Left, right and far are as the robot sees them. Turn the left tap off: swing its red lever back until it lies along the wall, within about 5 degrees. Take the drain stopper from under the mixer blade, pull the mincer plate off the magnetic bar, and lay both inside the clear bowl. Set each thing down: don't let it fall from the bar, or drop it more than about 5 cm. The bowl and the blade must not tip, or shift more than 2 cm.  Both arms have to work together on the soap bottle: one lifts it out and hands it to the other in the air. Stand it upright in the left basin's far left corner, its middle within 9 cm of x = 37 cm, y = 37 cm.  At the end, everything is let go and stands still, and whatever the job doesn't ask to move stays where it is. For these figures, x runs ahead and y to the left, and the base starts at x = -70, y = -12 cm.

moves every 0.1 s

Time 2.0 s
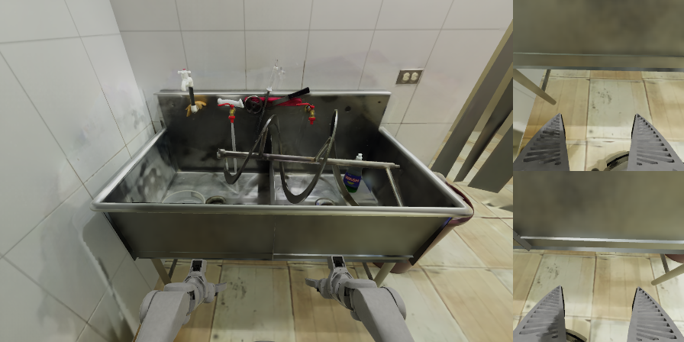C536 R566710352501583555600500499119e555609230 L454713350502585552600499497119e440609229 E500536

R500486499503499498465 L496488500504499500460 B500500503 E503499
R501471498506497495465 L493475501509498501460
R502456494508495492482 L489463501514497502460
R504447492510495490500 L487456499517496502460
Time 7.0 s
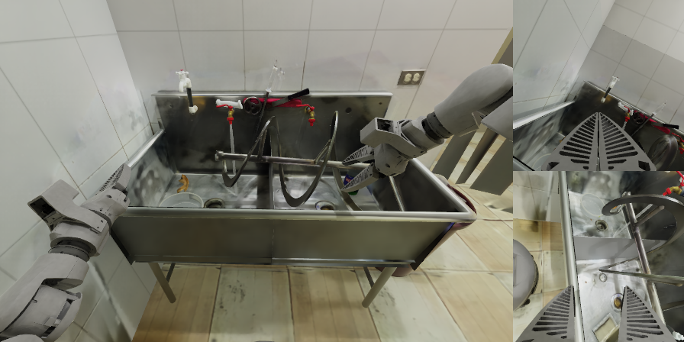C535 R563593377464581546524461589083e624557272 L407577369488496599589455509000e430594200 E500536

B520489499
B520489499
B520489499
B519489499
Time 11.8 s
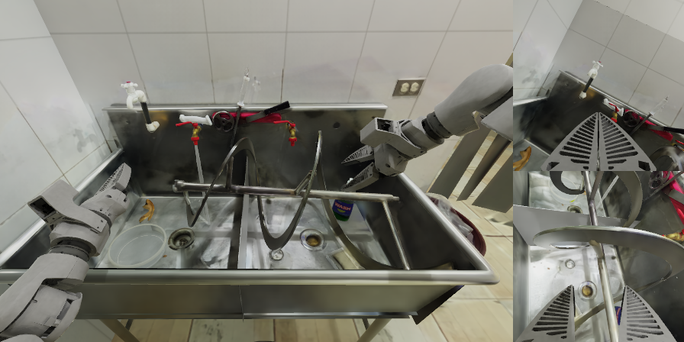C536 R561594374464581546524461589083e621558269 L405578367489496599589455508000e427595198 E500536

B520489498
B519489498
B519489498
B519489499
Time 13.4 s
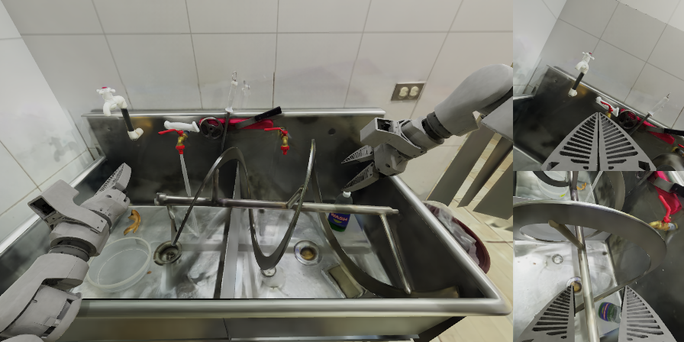C536 R568597374464581546524461589083e629562269 L412581366488496599589455509000e435598197 E500536

B520489499
B520489499
B520489499
B520489499
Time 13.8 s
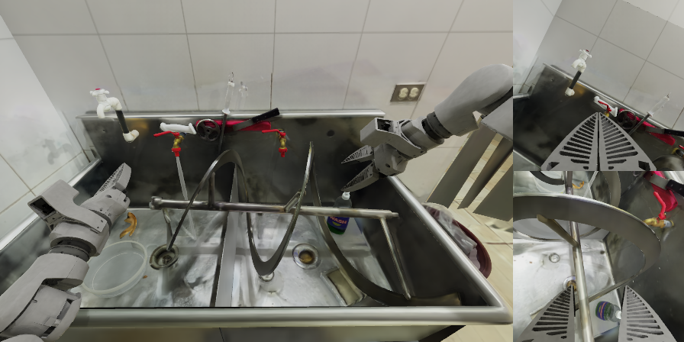C536 R564596371464581546524461589083e624561265 L408580364489496599589455508000e430597195 E500536

B520489498
B520489498
B520489498
B520489499
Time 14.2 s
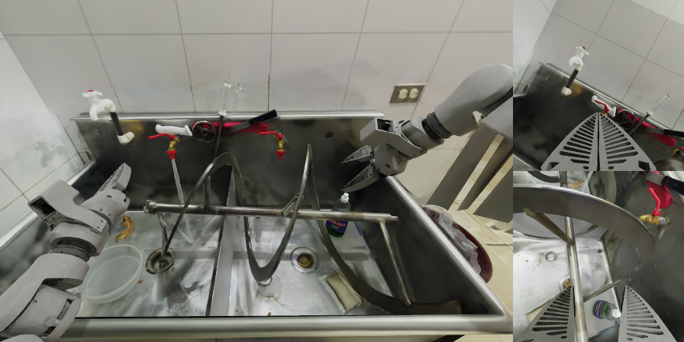C535 R568594378464581546524461589083e629559272 L412578370489496599589455509000e435595201 E500536

B520489499
B519489499
B519489499
B519489498
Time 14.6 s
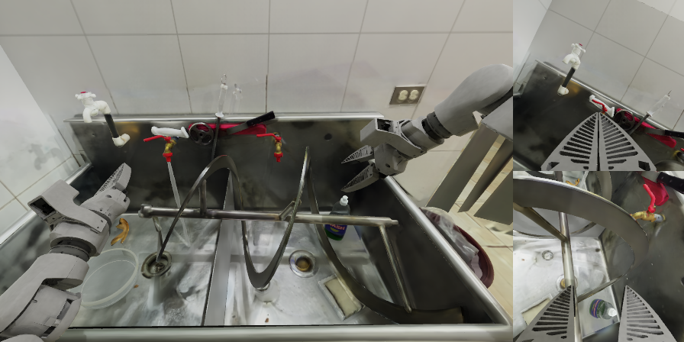C536 R566596373463581545524461589083e627560268 L410579365488496599589455509000e433596196 E500536

B520489498
B520489499
B516491499
B511493499
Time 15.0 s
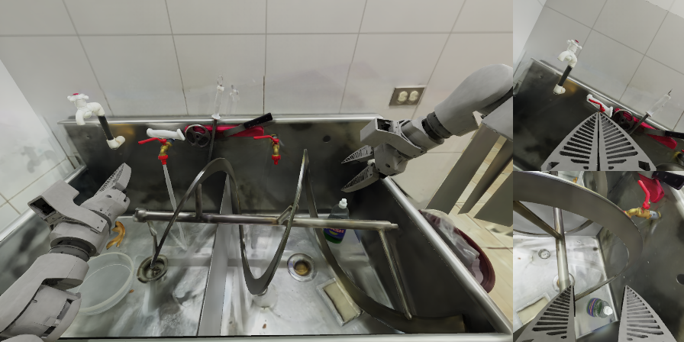C536 R566595374464581546524461589083e627559268 L410579366488496599589455509000e433596197 E500536

B507496499
hold
hold
hold
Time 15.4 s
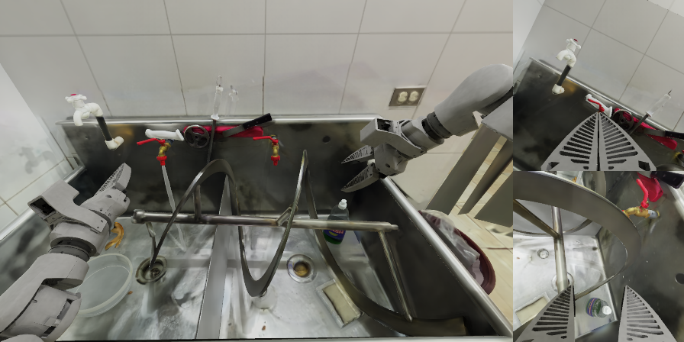C536 R566593376464581546524461589083e627557271 L410577369488496599589455509000e432594201 E500536

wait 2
L500502508500501498500e496503508
L499507528500502493500e484510527
L496512553499502488500e470515552
L494510570498503486500e460513570
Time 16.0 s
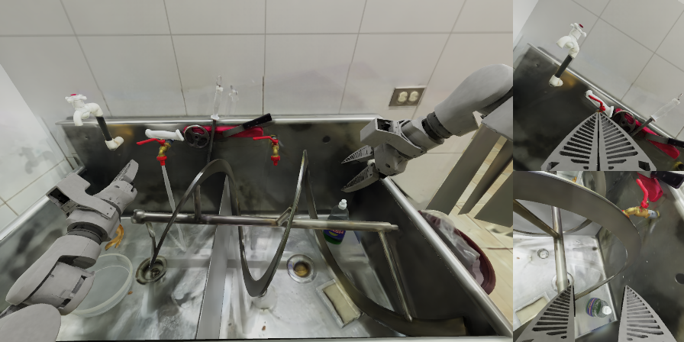C536 R566593376464581546524461589083e627557271 L409581382490499600582444508000e425597212 E500536

L489502574497503488500e458505576
L486495564496501491500e464497567
L489492543497500495500e476494546
L495493520e489496521
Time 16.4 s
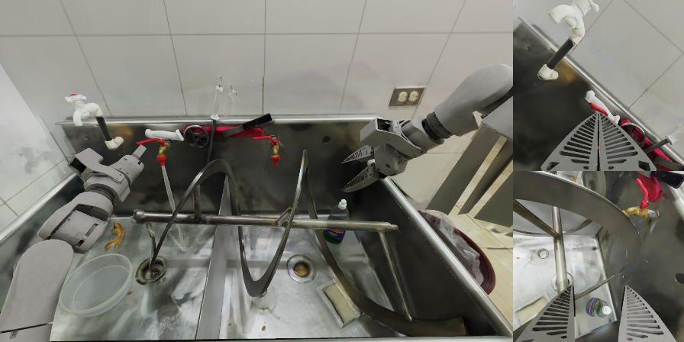C536 R566593376464581546524461589083e627557271 L405581402492505600575435509000e414597233 E500536

L499498506
L501502501
L501503500
L501503500
L501502500
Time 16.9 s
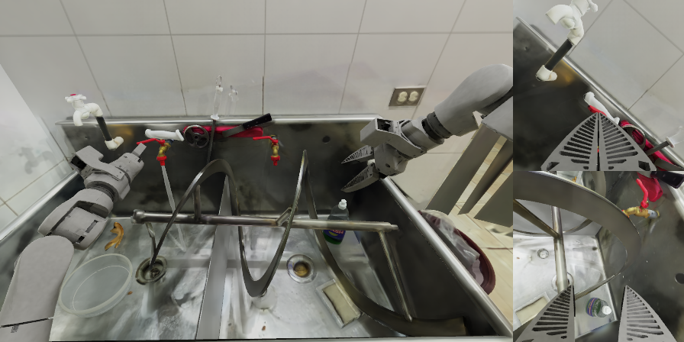C536 R566593376464581546524461589083e627557271 L405580404492505600575435509000e413597235 E500536

hold
L497501505
L494501509
L493499512
L494498512
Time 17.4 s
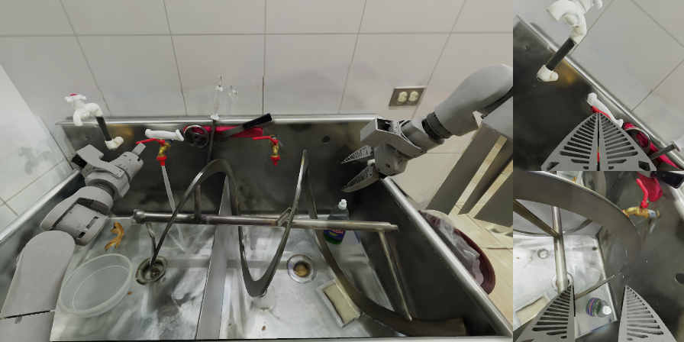C536 R566593376464581546524461589083e627557271 L403581406492505600575435510000e412597238 E500536

L493498512
L492498511
L493498512
L494498513
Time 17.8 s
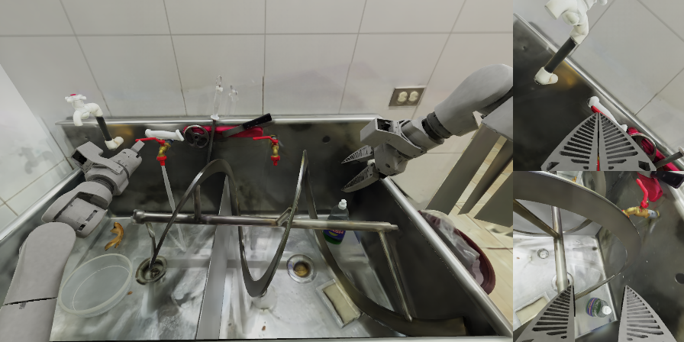C536 R566593376464581546524461589083e627557271 L400581412492505600575435510000e411596242 E500536

L495498512
L496498511
L498498509
L498498507
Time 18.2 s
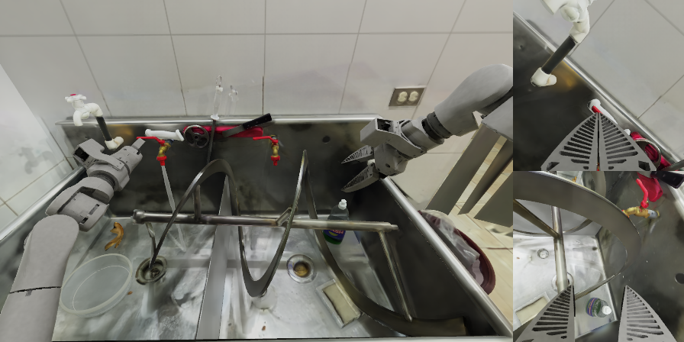C536 R566593376464581546524461589083e627557271 L398581415492505600575434510000e410595246 E500536

L499498504
L500498502
L500493496
L500488490
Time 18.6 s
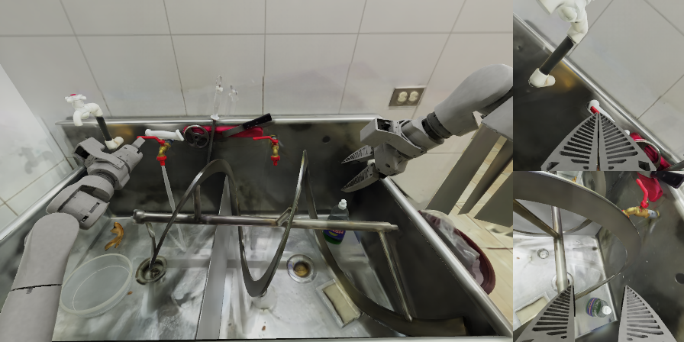C536 R566593376464581546524461589083e627557271 L399581416492505600575435509000e410595247 E500536

L499478489
L500471492
L500479496
L500489499
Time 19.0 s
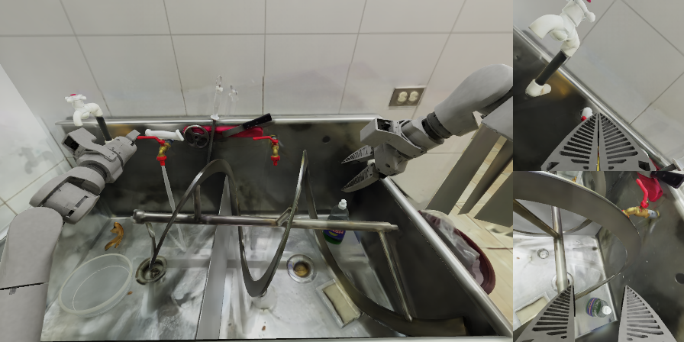C536 R566593376464581546524461589083e627557271 L398573413492505600575435510000e408594246 E500536

L500497500
L500497500
L500497499
L500498499
hold
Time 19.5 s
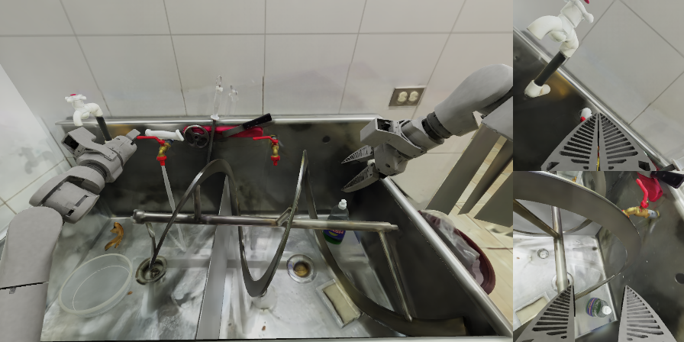C536 R566593376464581546524461589083e627557271 L399572413492505600575435509000e408594246 E500536

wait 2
L507500503500502499500e497498502
L527502512500507495500e493494509
L550506522499512491500e489489518
L563509527498514488500e485485524
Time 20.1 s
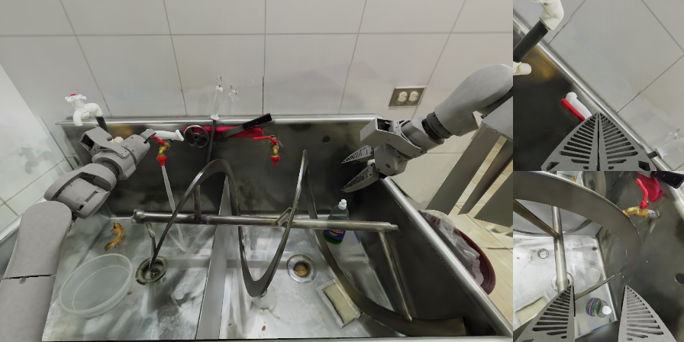C536 R566593376464581546524461589083e627557271 L414575418505507600569428501000e405591250 E500536

L563515527496513486500e483481527
L553522523494511486500e483479526
L539526518492508488500e485480523
L523524513493505492500e488483518
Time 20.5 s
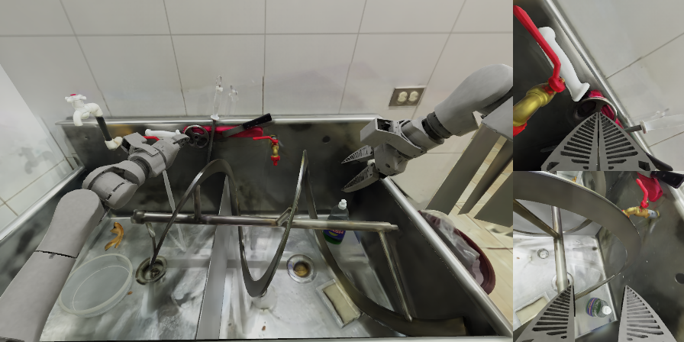C536 R566593376464581546524461589083e627557271 L436585426523513596554416499000e400585259 E500536

L509515508496503496500e492488511
L500505504e496494505
L499500502
hold
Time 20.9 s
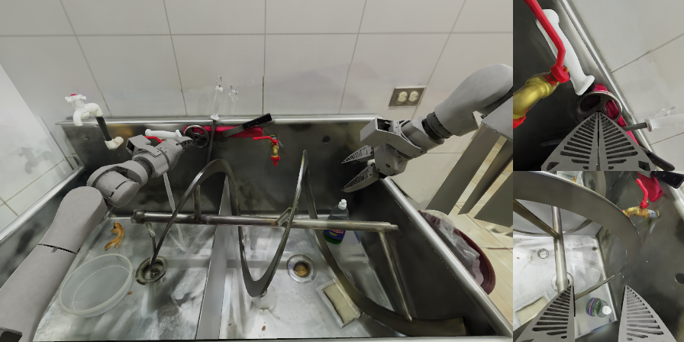C536 R566593376464581546524461589083e627557271 L438587427525515596552415500000e398582262 E500536

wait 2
L500501503500499499540
L500501505500499499540
L501501506500500500540
L501500506500500500540
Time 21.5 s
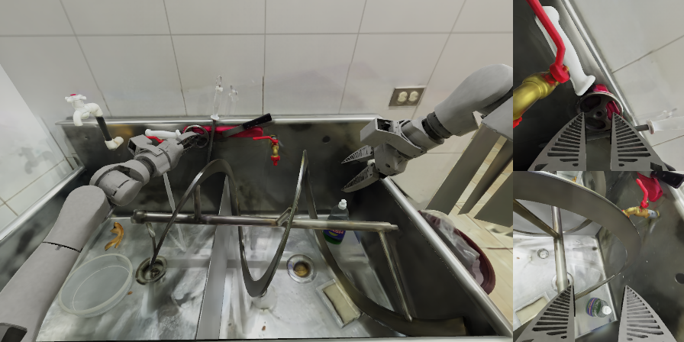C536 R566593376464581546524461589083e627557271 L438587429524515596551414500052e399582263 E500536

L502500506500500500540
L502501506500500500540
L502501507500500501540
L502500507500500501531
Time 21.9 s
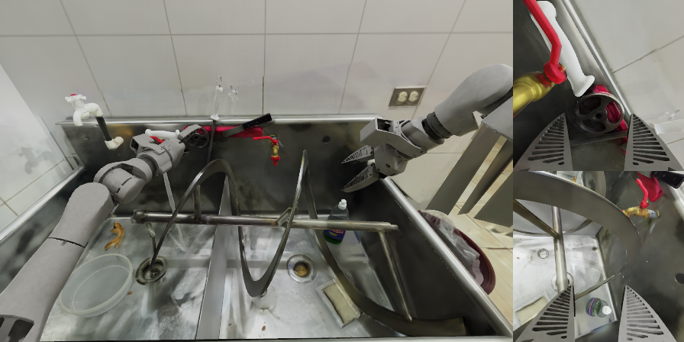C536 R566593376464581546524461589083e627557271 L439588431524515596551414501111e400582265 E500536

L502500506500500500515
L502501506500500500505
L502501504
L501500504
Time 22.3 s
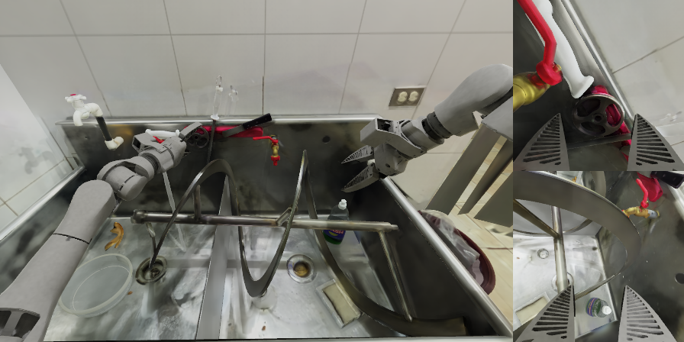C536 R566593376464581546524461589083e627557271 L439588433524515596551414501119e400582267 E500536

L502501504
L502501504
L502501503
L501501503
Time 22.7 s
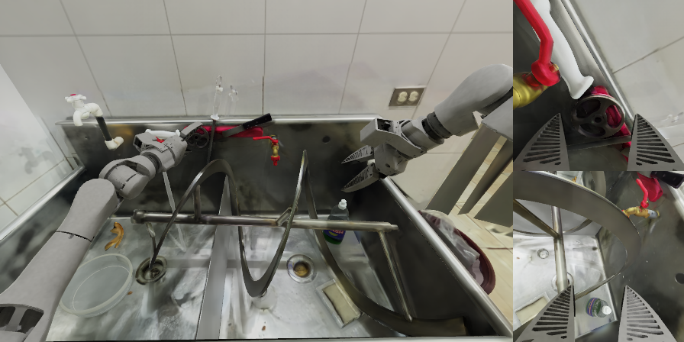C536 R566593376464581546524461589083e627557271 L439588435524515596551414501119e401582269 E500536

L502501503
L502500503
L502501503
L501501503
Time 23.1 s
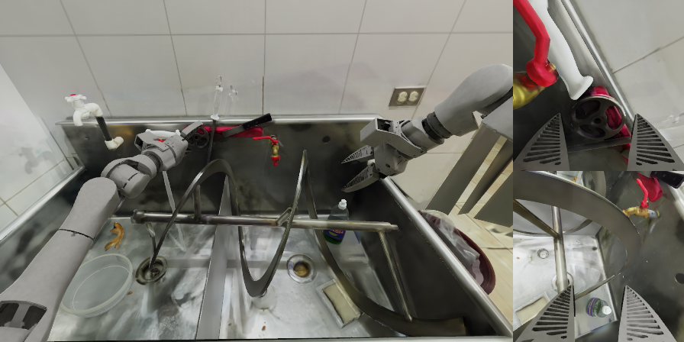C536 R566593376464581546524461589083e627557271 L440588436524515596551414501119e401581270 E500536

L502501503
L502501503
L502501502
L501501502
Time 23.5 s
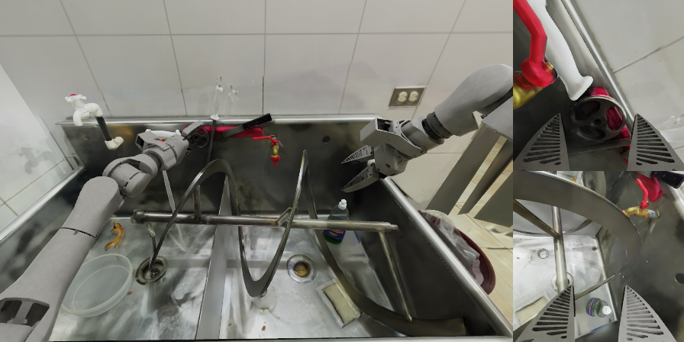C536 R566593376464581546524461589083e627557271 L440588437524515596551414501119e401581271 E500536

L501501503
L502501503
L502500503
L502501502
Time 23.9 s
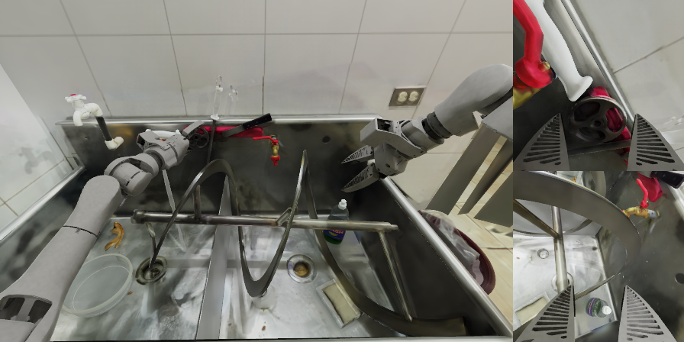C536 R566593376464581546524461589083e627557271 L440588438524515596551414501119e402581271 E500536

L501501501499500501460
L501501500499500500460
L501500500500500500460
L501500500500500500460
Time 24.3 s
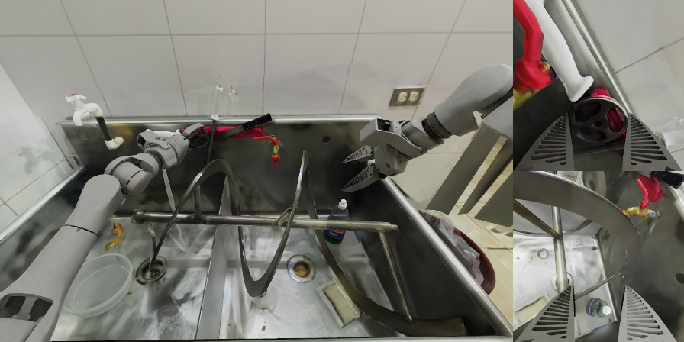C536 R566593376464581546524461589083e627557271 L440588438524516596551414502097e402581272 E500536

L501500500500500500460
L501500500500500500460
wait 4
L501499499
L501499499
L502499498
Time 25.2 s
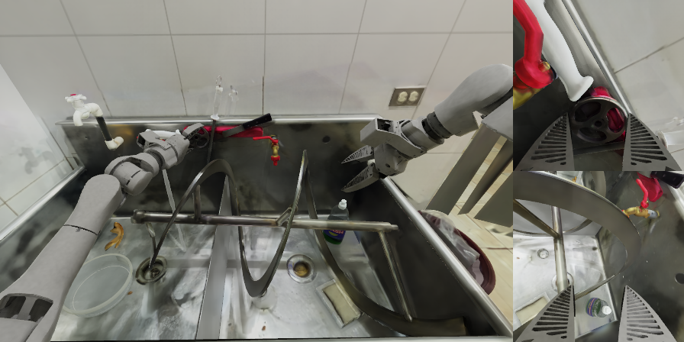C536 R566593376464581546524461589083e627557271 L440588438524516596551414502097e402581272 E500536

L502499498
L501499498
L501499498
L501498498
